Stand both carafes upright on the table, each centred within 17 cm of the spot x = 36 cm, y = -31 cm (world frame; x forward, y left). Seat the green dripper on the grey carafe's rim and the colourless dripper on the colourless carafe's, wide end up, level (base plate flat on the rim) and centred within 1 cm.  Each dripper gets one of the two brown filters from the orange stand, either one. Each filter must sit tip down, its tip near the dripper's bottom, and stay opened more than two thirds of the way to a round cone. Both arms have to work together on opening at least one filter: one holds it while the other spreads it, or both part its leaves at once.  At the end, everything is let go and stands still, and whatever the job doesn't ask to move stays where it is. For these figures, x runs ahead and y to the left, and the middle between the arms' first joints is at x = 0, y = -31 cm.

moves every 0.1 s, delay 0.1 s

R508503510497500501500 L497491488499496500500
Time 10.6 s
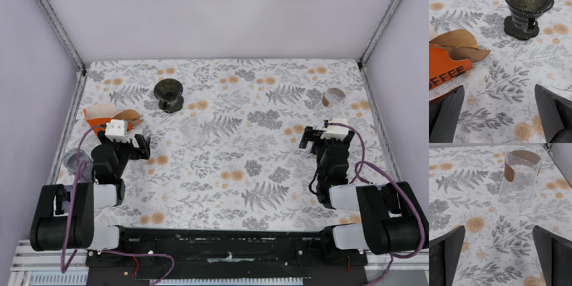C560 R584708384514511598599496486087 L433713380514518597599493487087

R515506520494500502500 L494482477499492500500
R521507530491500503500 L492472467499489500500
R516501528494499503500 L492479473498490500500
R511501526494497504500 L489492471492488499500
R510505524493497504500 L487504468487486499500
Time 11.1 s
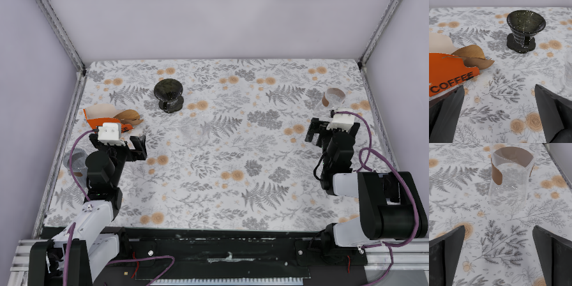C560 R590710391516519597599496485087 L432700373507510599600495494087

R514506529492498504500 L486500462487484499500
R511502523495498504500 L488492471492487499500
R510502522495498504500 L482492472491483499500
R510502521495498504500 L476494471490479499500
R509500519496499503500 L479495475491481499500
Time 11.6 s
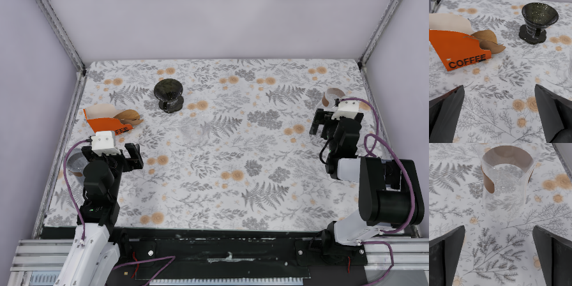C560 R595713399514528595599497486087 L429698361492519598599495509087

R507499516497499503500 L474489474495478500500
R504499511498499503500 L468491474494474500500
R503498510 L464496473493471500500
R503496508 L462493472495469500500
R502494507 L459494473496468500500
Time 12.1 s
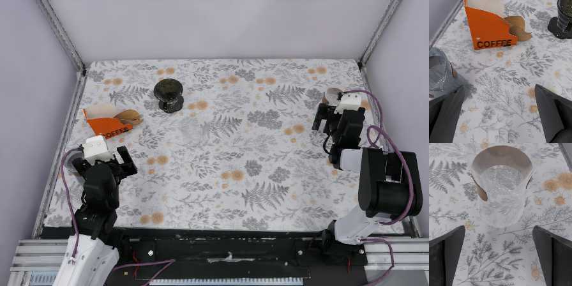C560 R597716402513534593599498487087 L420696351466527590593497536087

R501492506 L459495473496468500500
R501491507 L458502475497468500500
R502491507 L458510478497469501500
R502492506 L464520486498475501500
R501495504 L473526493499483501500
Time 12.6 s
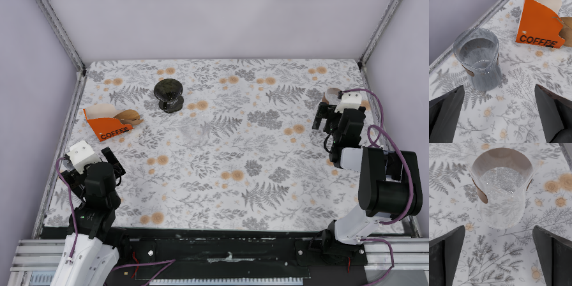C560 R597715403512533594599499487087 L409698344441531574578500562087

R500498501 L483529499500490500500
L489518503502495500500
L492510507504497500500
L495506508505499499500
L496507508503500500500
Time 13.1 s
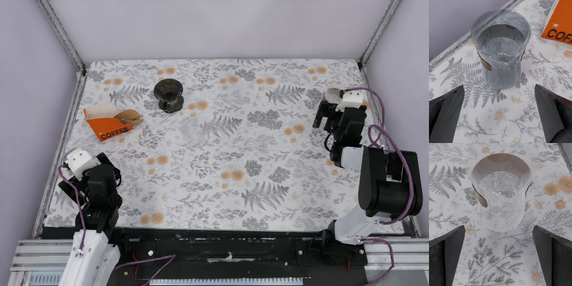C560 R598714404512533594599500487087 L403709343432533566570502572087

L497507506
L497506506
L497504505
L497504505
L497504505
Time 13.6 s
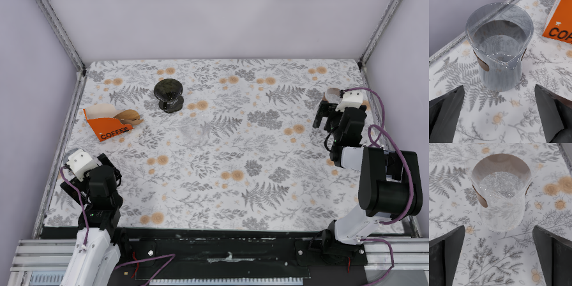C560 R598714404512532594599500487087 L402712344432532566570501572087

L497504504
L497502503
L498499502
L499498502
L499499501
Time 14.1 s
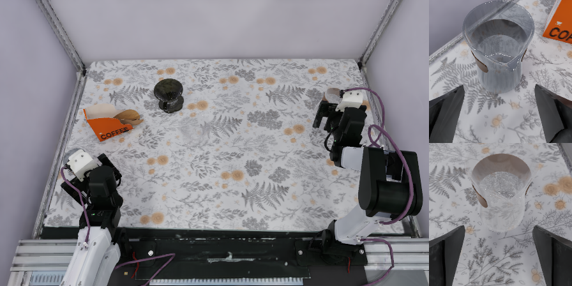C560 R598714404512532594599500487087 L402714344432532566570500571087

L499499501
hold
hold
hold
hold
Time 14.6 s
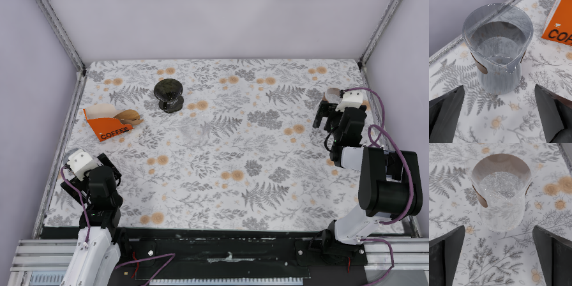C560 R598714404512532594599500487087 L402713345432531567570500571087

hold
R503502512 L492504507
R506504523 L485507513
R506505522 L486506513
R506507521 L490500518503502500500
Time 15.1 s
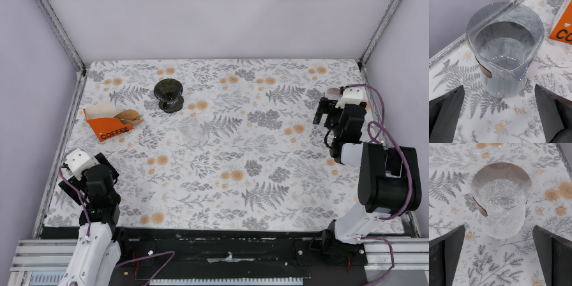C560 R598714408512532594599500487087 L398717345430534563568503573087

R505506518 L493491521507504500500
R504503519 L491488520507503501500
R504504517 L492489518506502501500
R503505512 L494487518506503501500
R503505510 L495485517507502501500
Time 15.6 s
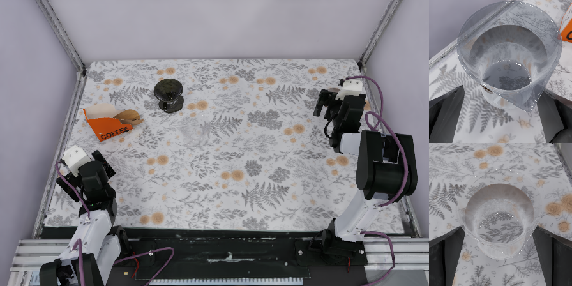C560 R600714416513531594599500486087 L394720349431536563569504572087

R502506508 L494484515506502501500
R501507507 L495483515506502501500
R501508506 L494483515506501501500
R501509506497499500500 L494482516506501501500
R501509505497499500500 L495482515506501502500
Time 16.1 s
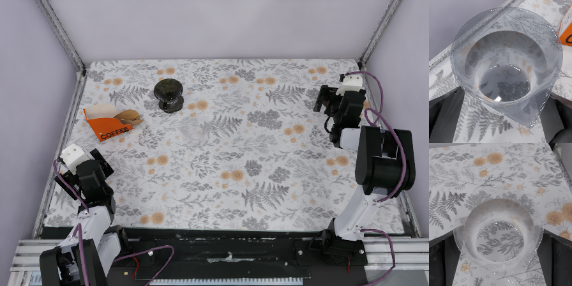C560 R600713420513530595599500486087 L393721351432536564570503572087

R501508504497499500500 L495481515506501502500
R501508501 L496481513506500502500
R500509499 L496481512505500501500
R500509498 L497481511506500501500
R500509498 L497482511505500501500
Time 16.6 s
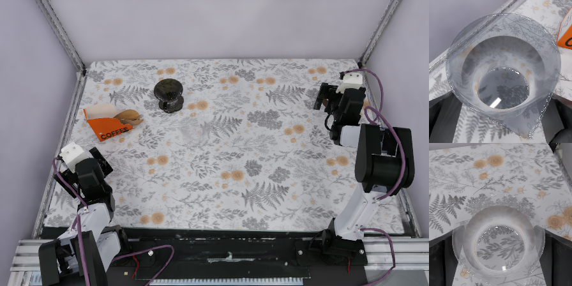C560 R601713422513530595599501487087 L392720352432535565570503572087

R500509498497500500463 L498484509505500501464
R500508498497500500463 L498484509505500501464
R500506499498500499473 L498486508504500501473
R500505499499500499482 L498487507504500501477
R500505499499500499482 L499489505504500501477
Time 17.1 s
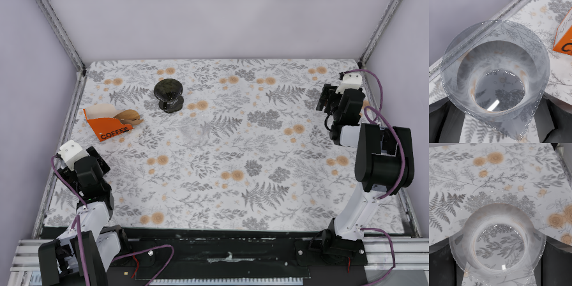C560 R601714422512531594599501487069 L391718353433534565570502571074

R500504499499500500482 L499494503502500501477
R500504498 L500497501
R500505498 L500497501
R500504498 L500497501
R500504498 L500497501
R500504498 L500498501
R500504498
R500504498
R500504498
R500487498 L500477500
R500471498 L500456500
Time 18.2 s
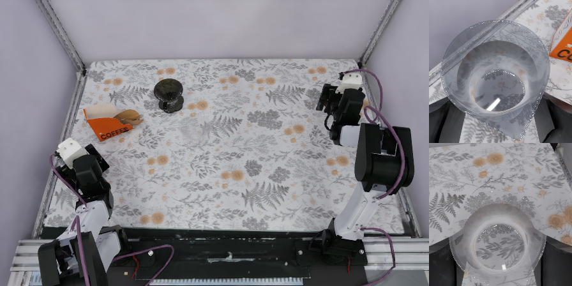C560 R601714422512531594599500487069 L391716354432532566570501571074

R497455497498499500490 L516448502500507500490
R494440495 L531457501497513499490
R482435491503495499490 L546495498489519498490
R472433491508492499490 L551522497484522498490
R471438493511492499490 L542531497484518499490
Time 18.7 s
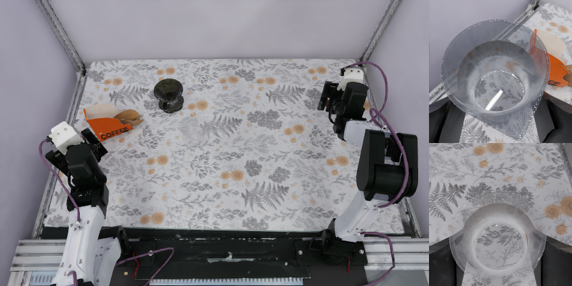C560 R600710418511541590599499488069 L399693359440522577578495562074

R461449491511489500490 L541526498488518500490
R456461486510488500490 L542521500490519500490
R460468485509489500490 L538519500492518500490
R458466485510488500490 L540519500492519500490
R457462487512488500490 L542518500493520501490
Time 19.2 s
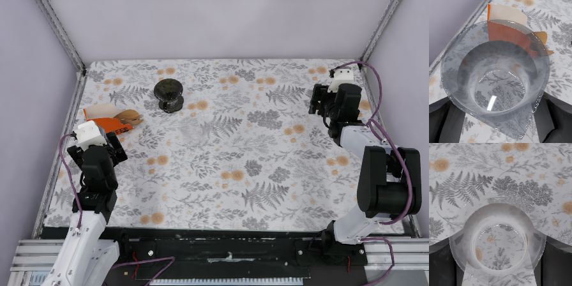C560 R587706411500542591600500500069 L415695361460528587591499542074

R461460488512489500490 L539518500493518501490
R458460487512488501490 L542517499493519501490
R457461487512488501490 L541517498493519501490
R462464488512489502490 L538517498494518501490
R459466486512489502490 L540516497494519502490
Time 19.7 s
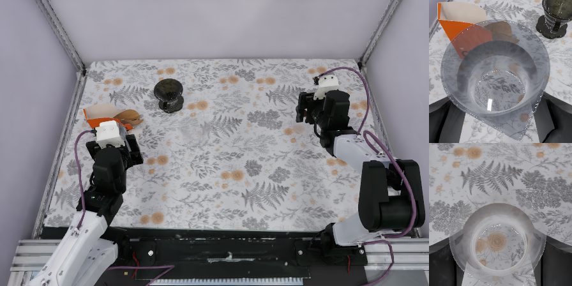C560 R573705404488542590599500513069 L430696362481529594598500520074

R458466485512488502490 L542515496494520502490
R461465487512490502490 L540514496495519501490
R459463487512489503490 L542512495496520501490
R458464486512489503490 L543509494497521501490
R463466487511490503490 L540507494498519501490
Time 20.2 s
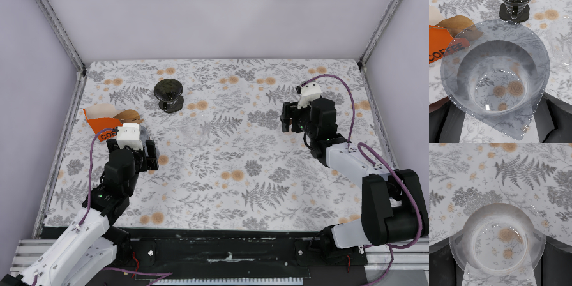C560 R559705397475542587596500527069 L445699362502533595600502497074

R460468485511490503490 L543506492498520500490
R460468485511490504490 L544505491498521500490
R463468486511491504490 L540504491498519500490
R461467485511491505490 L543502490498520500490
R461466486511491505490 L545500490499521500490
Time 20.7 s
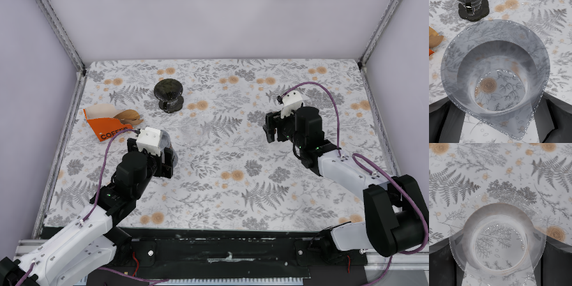C560 R544705388462542582591500542069 L460701359524535590596503473074

R465467487511493505490 L542498491500520499490
R468475488510493506490 L545498490500521499490
R472482490510495506490 L546498488500522499490
R477482494510496507490 L543497489500520499490
R481486500511498508490 L544503488500521498490
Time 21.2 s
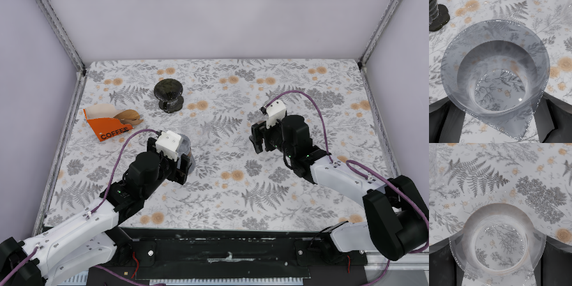C560 R533708380453544577585499553069 L475702356544537582587503452074

R485490507512500508490 L544508489500520498490
R489491509512501508490 L539510489500518498490
R490492509511501508490 L529519491500514498490
R491487510512501509490 L518522494501510497490
R493492508510501507490 L511527496501507498490
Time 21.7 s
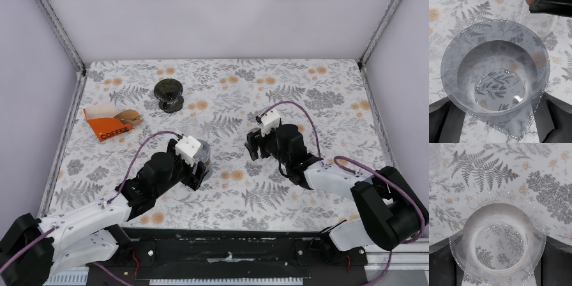C560 R530714379450541577584499555069 L488705354559537572577502436074

R494493505508501506490 L506529493499505500490
R495494503505501505490 L503526493499504500490
R496495501504501504490 L503520494500504499490
R497496500503501503490 L502521493499503499490
R497497499502501503490 L501523492498503500490
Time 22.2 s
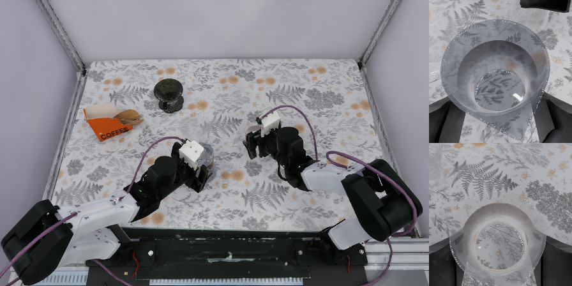C560 R529714381449534579584499555069 L490712354561535571575503434074

R498498498 L500521492498503500490
R498499498 L500519492498503500490
R498500498 L500519492498503500490
R498502497 L499519492498503501490
R498503497 L499519491498503501490
